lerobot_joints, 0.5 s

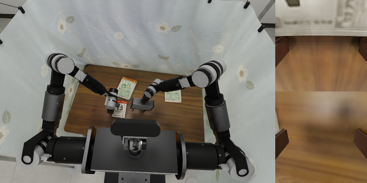R joints -134 -111 -51 101 -13 25 55, 324 -3 64, 1 19 -98, -2 -98 -19, 70. L joints -37 101 47 -116 -118 40 0, 352 195 19, 1 16 -99, -100 8 0, 74. Camera -92 -7 1182, 45 1 -89, 4 -100 1
{"right_j1.pos": -134.1, "right_j2.pos": -111.4, "right_j3.pos": -50.7, "right_j4.pos": 101.0, "right_j5.pos": -13.4, "right_j6.pos": 25.5, "right_j7.pos": 54.6, "right_grip.pos": 95, "left_j1.pos": -37.0, "left_j2.pos": 101.4, "left_j3.pos": 47.1, "left_j4.pos": -116.0, "left_j5.pos": -117.6, "left_j6.pos": 40.4, "left_j7.pos": -0.3, "left_grip.pos": 99}

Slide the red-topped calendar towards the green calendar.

{"right_j1.pos": -135.3, "right_j2.pos": -111.6, "right_j3.pos": -48.9, "right_j4.pos": 99.5, "right_j5.pos": -18.0, "right_j6.pos": 26.6, "right_j7.pos": 59.4, "right_grip.pos": 95, "left_j1.pos": -35.2, "left_j2.pos": 100.8, "left_j3.pos": 44.2, "left_j4.pos": -115.3, "left_j5.pos": -115.5, "left_j6.pos": 40.0, "left_j7.pos": -4.0, "left_grip.pos": 99}
